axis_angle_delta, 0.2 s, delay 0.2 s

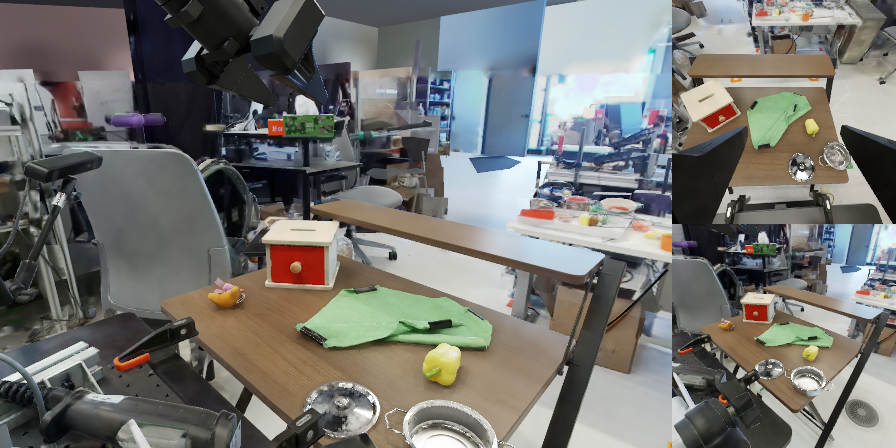R 364 -2 383, 77 -2 -64, 0 -100 3, 86. Camera 89 -367 368, 66 70 -28, 73 -69 0

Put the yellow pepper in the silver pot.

position: 5.8 -2.0 -3.8; rotation: -0.39 0.88 0.26 10.1
